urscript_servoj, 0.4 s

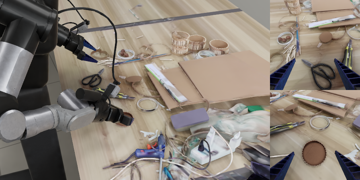R joints 24 -38 26 -121 -29 22 -105, 263 -133 49, 66 49 -58, 60 -80 0, 103. L joints 50 18 -12 -141 11 27 94, 245 214 122, 81 -14 -57, -17 -99 0, 103. Camera 6 -1067 891, 25 76 -60, 95 -32 0
servoj([0.4112, -0.6589, 0.4551, -2.1192, -0.4992, 0.3897, -1.8369]) # right
rq_move(0) # right
servoj([0.8668, 0.3165, -0.2154, -2.4680, 0.1853, 0.4789, 1.6393]) # left
rq_move(0) # left

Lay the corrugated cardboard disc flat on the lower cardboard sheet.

servoj([0.3901, -0.6526, 0.4709, -2.0844, -0.5023, 0.3728, -1.8447]) # right
